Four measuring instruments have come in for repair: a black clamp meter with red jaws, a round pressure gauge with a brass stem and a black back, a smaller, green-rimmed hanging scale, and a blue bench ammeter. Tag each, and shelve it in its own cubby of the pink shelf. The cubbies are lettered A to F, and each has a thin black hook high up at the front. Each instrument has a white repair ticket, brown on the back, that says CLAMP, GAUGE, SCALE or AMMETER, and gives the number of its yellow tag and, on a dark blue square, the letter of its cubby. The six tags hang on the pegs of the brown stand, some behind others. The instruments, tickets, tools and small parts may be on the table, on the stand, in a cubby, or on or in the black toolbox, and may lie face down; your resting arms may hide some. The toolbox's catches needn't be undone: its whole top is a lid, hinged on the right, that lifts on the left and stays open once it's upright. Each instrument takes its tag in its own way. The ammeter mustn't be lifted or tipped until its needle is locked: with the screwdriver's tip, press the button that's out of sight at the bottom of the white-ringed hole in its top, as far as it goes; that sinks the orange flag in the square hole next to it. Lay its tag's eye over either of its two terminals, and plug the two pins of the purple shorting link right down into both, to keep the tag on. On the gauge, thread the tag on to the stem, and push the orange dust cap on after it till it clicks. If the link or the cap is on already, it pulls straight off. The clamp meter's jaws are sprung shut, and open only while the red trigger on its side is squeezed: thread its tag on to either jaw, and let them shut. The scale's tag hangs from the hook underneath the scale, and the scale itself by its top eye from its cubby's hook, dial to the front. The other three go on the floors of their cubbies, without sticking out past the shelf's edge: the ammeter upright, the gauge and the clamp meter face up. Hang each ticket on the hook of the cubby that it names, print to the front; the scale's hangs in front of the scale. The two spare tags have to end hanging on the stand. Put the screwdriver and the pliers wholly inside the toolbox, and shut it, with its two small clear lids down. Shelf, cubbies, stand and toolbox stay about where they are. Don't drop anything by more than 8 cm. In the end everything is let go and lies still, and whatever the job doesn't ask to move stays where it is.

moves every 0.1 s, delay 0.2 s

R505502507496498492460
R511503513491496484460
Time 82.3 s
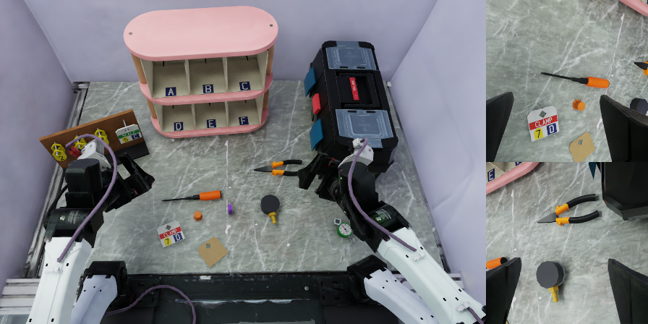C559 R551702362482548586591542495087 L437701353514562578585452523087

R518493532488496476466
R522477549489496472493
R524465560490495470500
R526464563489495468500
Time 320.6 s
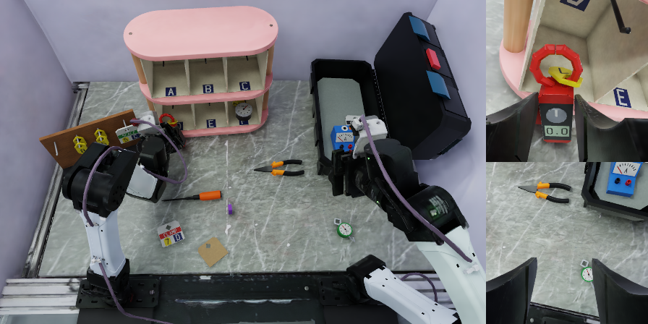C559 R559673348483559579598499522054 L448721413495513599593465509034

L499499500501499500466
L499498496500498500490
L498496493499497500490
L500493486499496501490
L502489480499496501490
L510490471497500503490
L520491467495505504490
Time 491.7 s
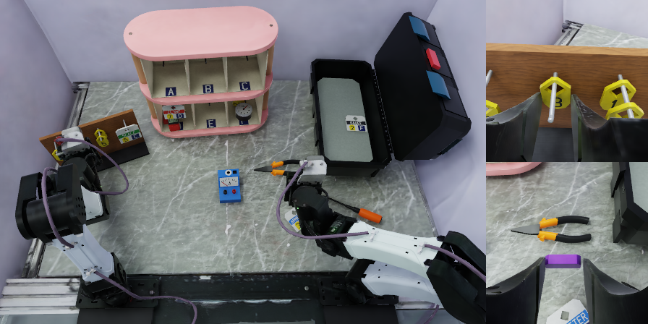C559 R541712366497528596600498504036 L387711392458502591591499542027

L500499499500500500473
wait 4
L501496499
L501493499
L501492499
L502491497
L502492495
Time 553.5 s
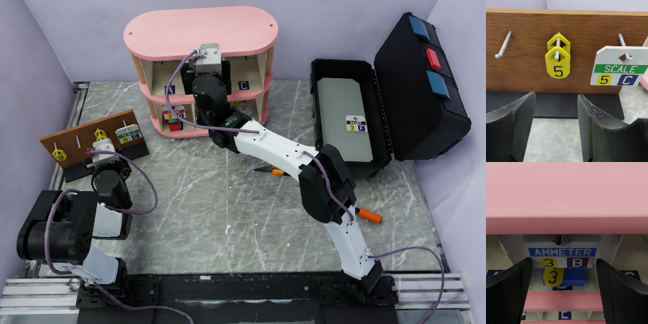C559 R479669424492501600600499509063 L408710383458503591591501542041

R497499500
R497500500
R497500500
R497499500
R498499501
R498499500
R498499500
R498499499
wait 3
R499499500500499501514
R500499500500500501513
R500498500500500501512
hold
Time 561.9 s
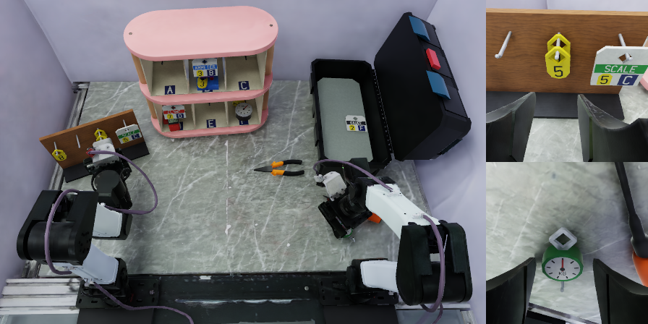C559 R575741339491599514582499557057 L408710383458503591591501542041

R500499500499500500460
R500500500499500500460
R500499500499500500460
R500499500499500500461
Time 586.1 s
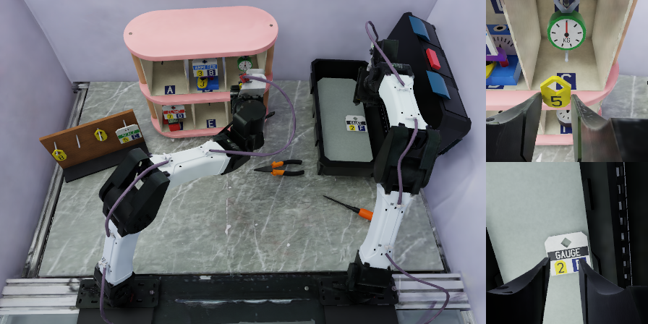C559 R597713431513583555598498480027 L506677415491500600600501509027

R506513510 L498506510
R506504510 L500503507
R506496510504500500500 L501502506
R505492509504500500500 L502502506
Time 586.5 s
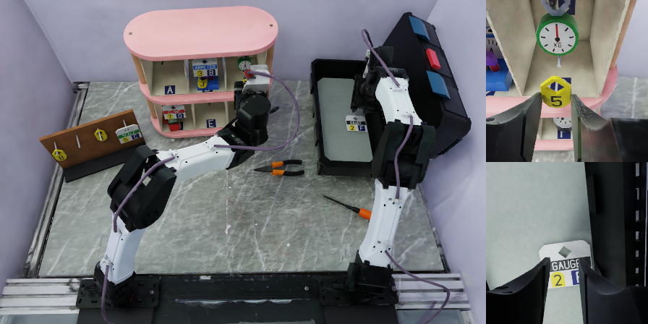C559 R598720431511586551598498482027 L506679418490501599599503510027

R504493509504500500500 L501502505
R504494508503500500500 L500503504
R502499504 L499503502
R501501502
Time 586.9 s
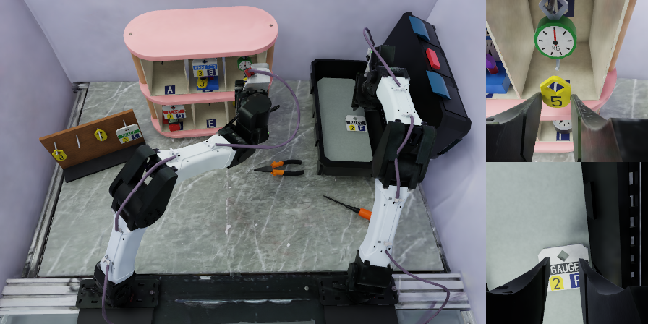C559 R598718433511584554598499482027 L506679419489501599599503511027

R500503499
R499502499
hold
hold
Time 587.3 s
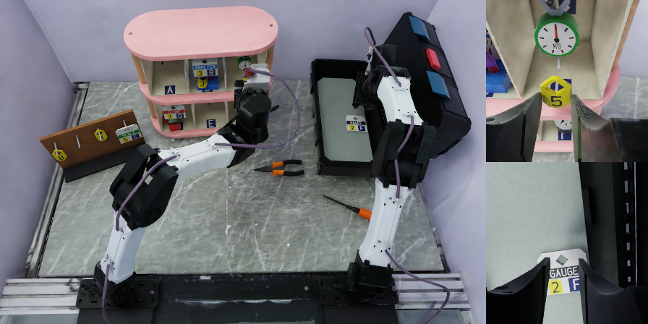C559 R599718434511584554598499482027 L506679419489501599599503511027

hold
L501500504
L501501507
L501502510
L500504508
L500504508
L500504507
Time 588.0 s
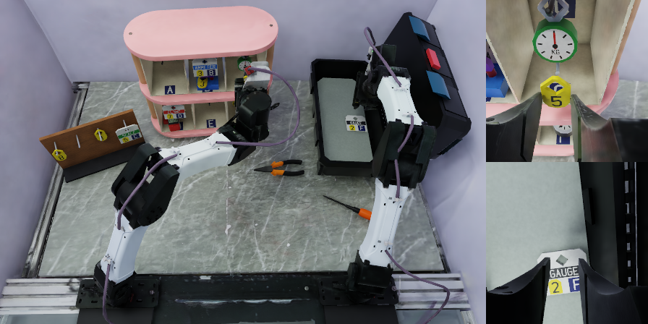C559 R599718434511584554598499482027 L506680422488501599599503512027

L501502509
L500503508
L500503506
L500503503
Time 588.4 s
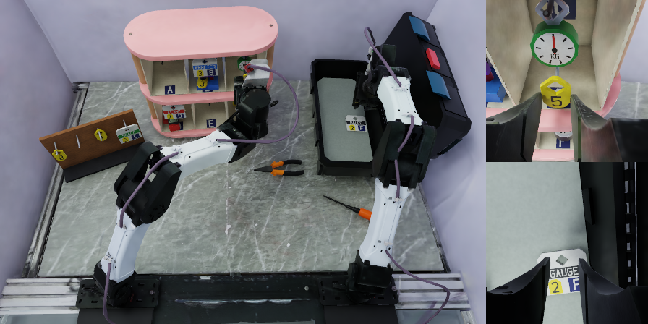C559 R599718434511584554598499482027 L505680424488501599599502512027

L501502501
L502502500
L501502500
hold
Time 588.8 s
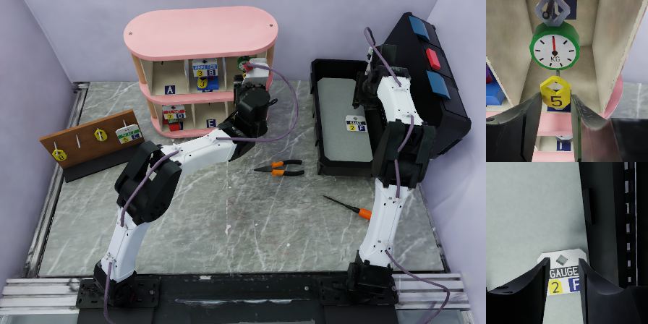C559 R599718434511584554598499482027 L505680424489501599599503511027

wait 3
L500502502
L499503503
L499502506
L498500508
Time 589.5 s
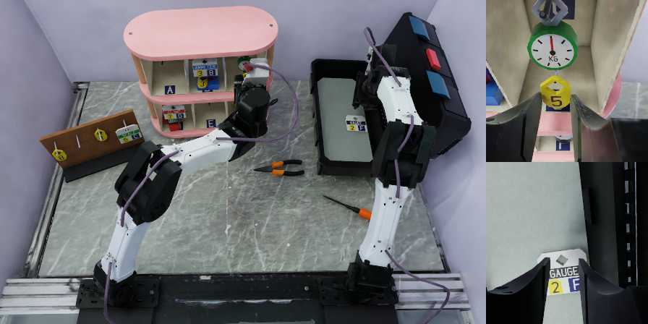C559 R599718434511584554598499482027 L506681425489501599599503511027

L498499509
L499499508
L499500507
L500501507
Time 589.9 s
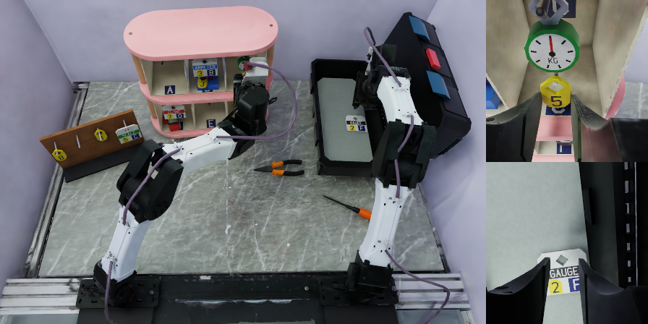C559 R599718434511584554598499482027 L505682427489501599599503511027

L500500504
L500498503
L500500501
L501502500
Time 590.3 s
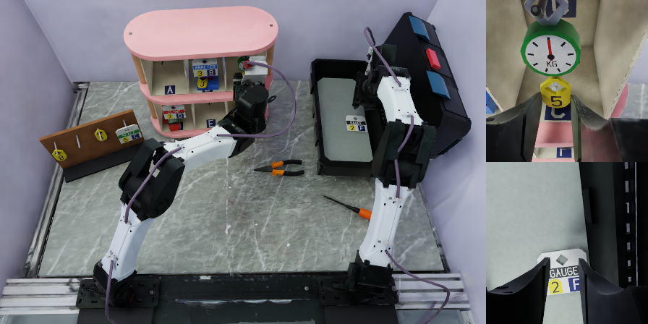C559 R599718434511584554598499482027 L505683429489502599599504511027

L500503500
L500503500
hold
hold
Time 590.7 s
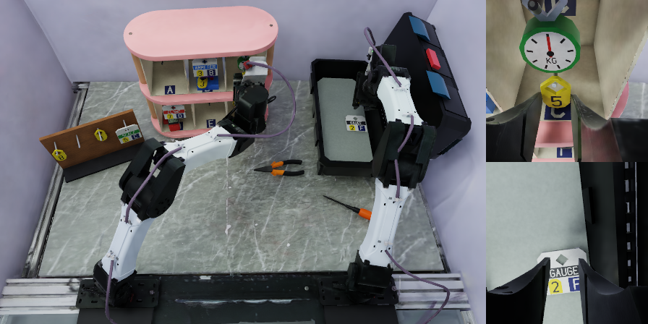C559 R599718434511584554598499482027 L505683429489502599599504511027

hold
R500505505501499500500 L500501500501500499514
R500511509 L500501500500500499513
R499516512 L500502500500500500513
R499522515 L500502499
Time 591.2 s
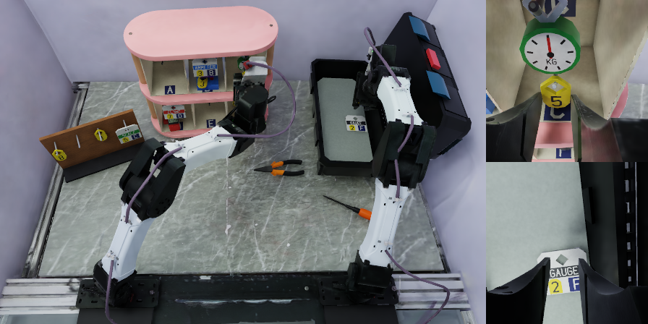C559 R599719434511584553598499482027 L505683429489501599599503511038

R500521515503499499500 L500502499
R501516515504499499500 L500502500
R501510513506499499500 L498498488501498499500
R501510511505499499500 L497494476502496497500
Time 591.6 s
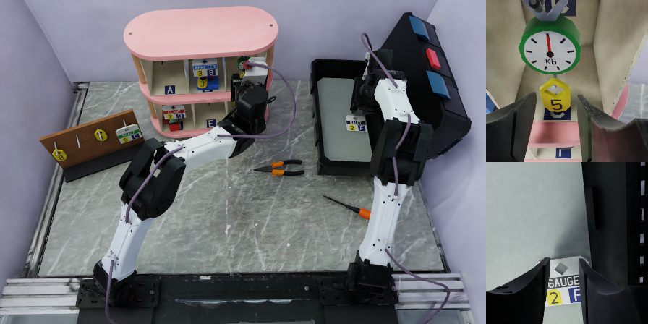C559 R599725435510585552598499482027 L505684429489501599599503511039

R501509504504499499500 L496495462502496496500
R500504500505499499500 L496483451504497493500
R496501493505500499500 L481490444501496494540
R492502485503500500500 L465496446499495495540
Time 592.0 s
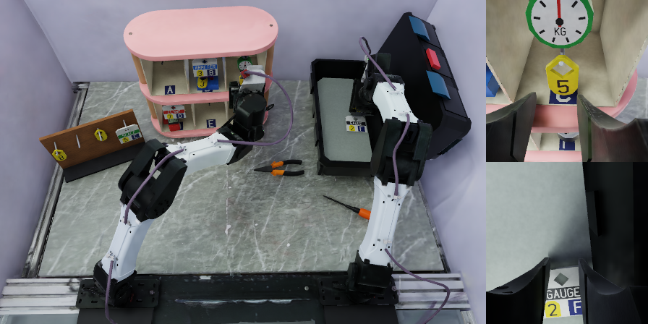C559 R599727435511584554598499482027 L503688422488502599599503512039

R488502478 L445500453498492494529
R485503473 L435498460499490493500
R482503472498498500500 L431496466501489492500
R480503472497497500500 L429498470501488492500
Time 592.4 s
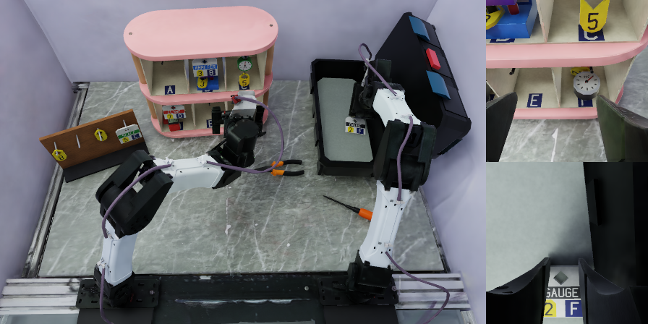C559 R597727430511581557598499483027 L490696404486509599599506514079

R480503473497495500500 L430502474500489493500
R481503474497493500500 L432505477500490493500
R482504474498492501500 L434506480500492493500
R482504474497490501500 L437508484500494493500
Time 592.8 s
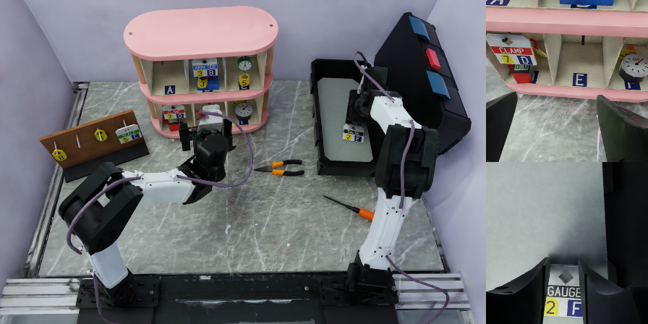C559 R593727424510582557599498485027 L470701397477513596597505523079

R483504474497490501500 L437506489501494493500
R483504474497491501500 L437504493502494492500
R486504480497493501500 L438505498503494493500
R488504486497495501500 L441506501503495494500
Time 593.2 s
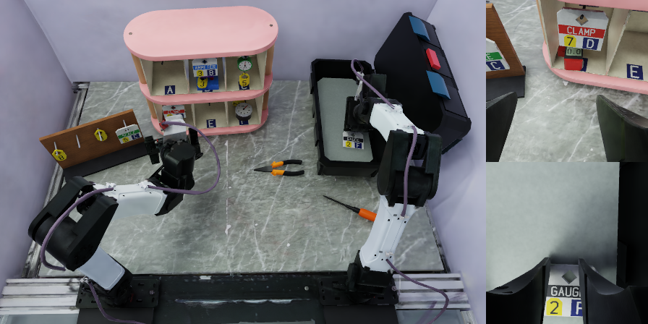C559 R591727417506582557600498492027 L447707392468518593595504532079

R491501487495496501500 L450507502502495497500
R491497482492497501500 L457507501500495499500
R491490482490497501500 L477500502
R491483483489498502500 L491498502
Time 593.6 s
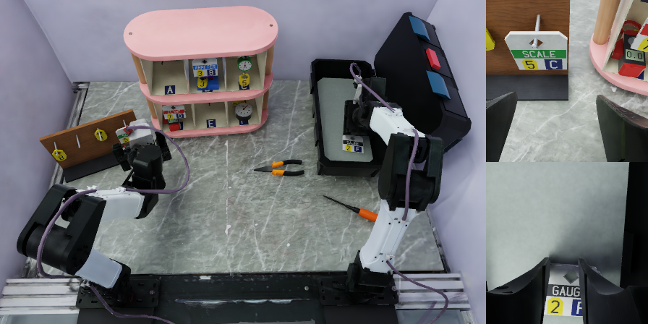C559 R590727415505583556600498494027 L427712391459521589591501542079

R492480479480498502540 L501496502
R492478478473498502540 L502496501
R492484472465498502540 L501497500
R491497459456499502515 L501497500
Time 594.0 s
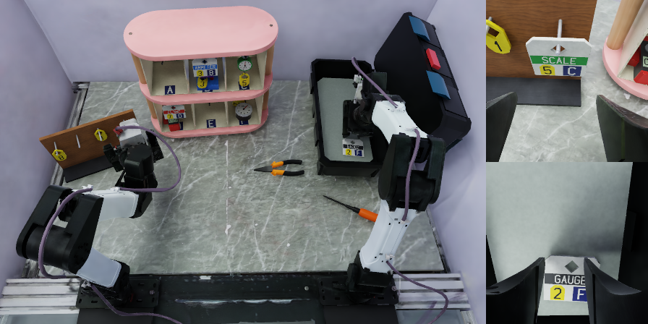C559 R589720411503589545600499495065 L425713391459521589591500542079

R491506455456499502511 L500497500
R492505458459499502500 L500497500
R493502465470499501500 L501498500
R495498471480500500500
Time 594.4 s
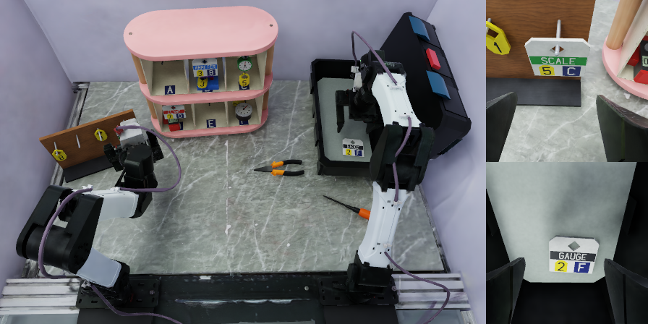C559 R588719408501599515600500497080 L425712391459520589591501542079

R495497474486500500500
R496496482492500500500
R497497491496500499500
R497498495497500499500
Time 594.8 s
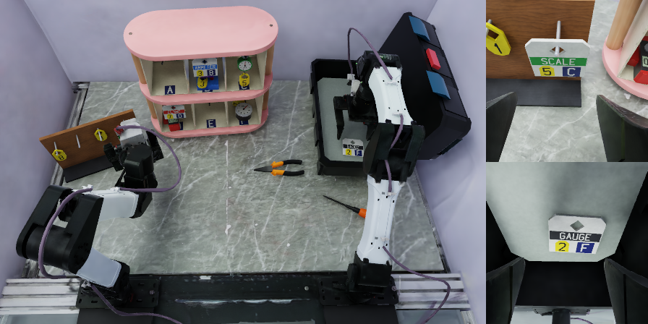C559 R587719402499600500600501497080 L425712391459520589591501542079

R497499496
R498499498
hold
R502502500
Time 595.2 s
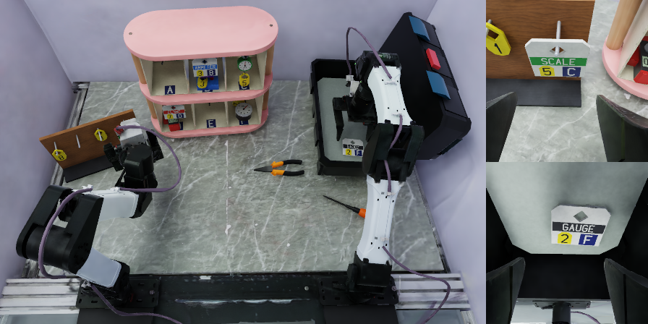C559 R586718401499600498600501498080 L425712391459520589591501542079

R502502501
R502502502
R501501502
hold
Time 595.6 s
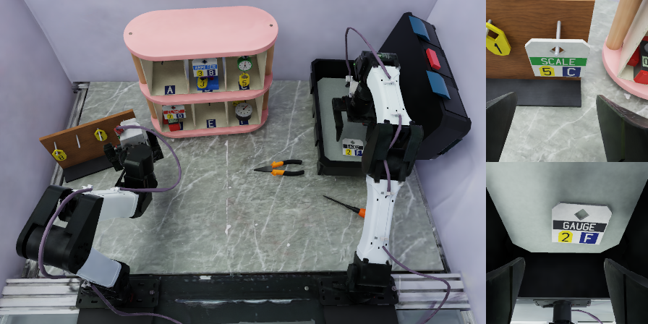C559 R586719401500600497600500497080 L425712391459520589591501542079

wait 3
R504503503503502500500
R507506506506503500500
R510509504506504500500
R511507501506505500500
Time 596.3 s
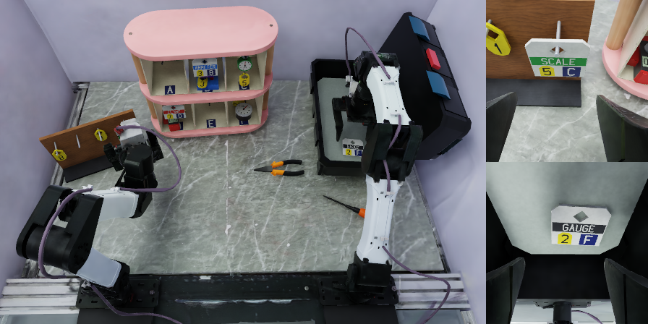C559 R586722401500600496600500496080 L425712391459520589591501542079

R512499502507505500500
R513495502508506500500
R510496502508504500500
R507500501506503500500
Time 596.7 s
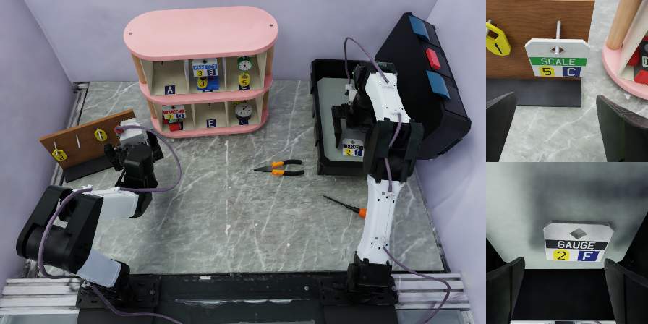C559 R588726400500600496600500493080 L425712391459520589591501542079

R505501503506502500500
R504500505506502500500
R504499504506502500500
R504499502505502500500
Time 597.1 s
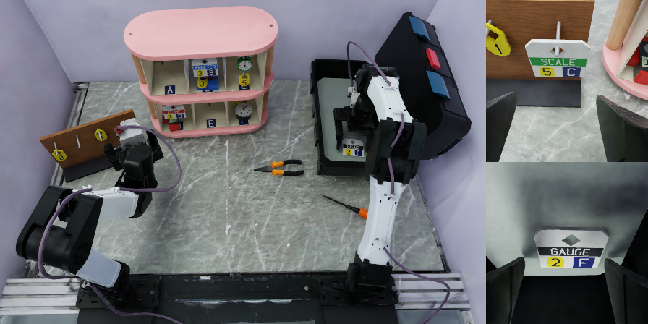C559 R588729399500600497600500492080 L425712391459520589591501542079

R504502500504501500500
R504504498502501500500
R504505498
R504505498
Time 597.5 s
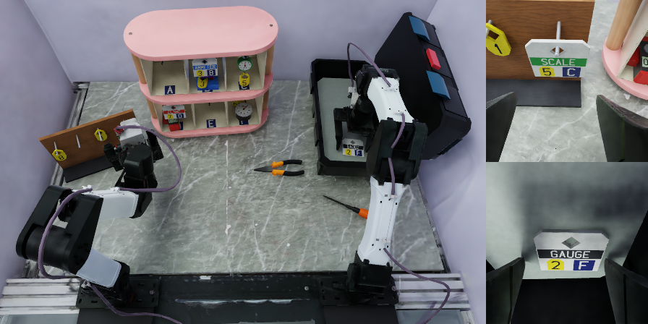C559 R588729399500600499600500491080 L425712391459520589591501542079

R504505498
R504505498
R504505498
R504505498
R504505498
R504505498
R504505498
R504505498501501500460
R504505498501501500460
R503505498501501501460
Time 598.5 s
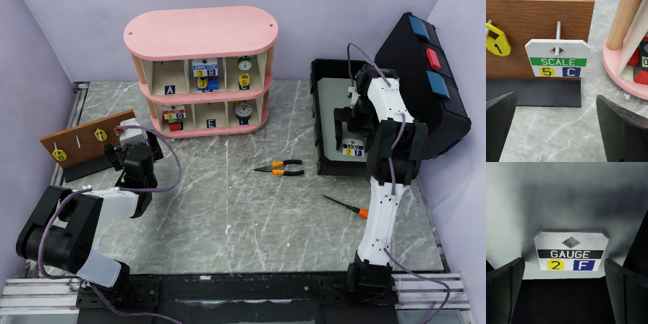C559 R589729399501600499600499491067 L425712391459520589591501542079

R502504498500501501460
R502504498499501501460
R502505498499501501460
R502504498
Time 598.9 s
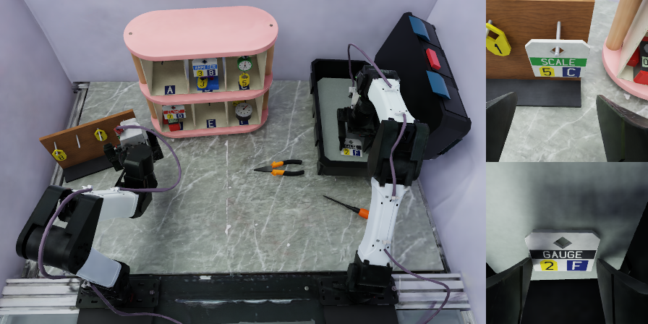C559 R589729399501600500600499491063 L425712391459520589591501542079

R502504498
R502504498
R502504498
R502504498
R502504498
R502504498
R502504498
R501490491496501502490
R500476485493501502490
R500459485493501502490
R499445489495500502490
R498445498500500501490
R498452501501500501490
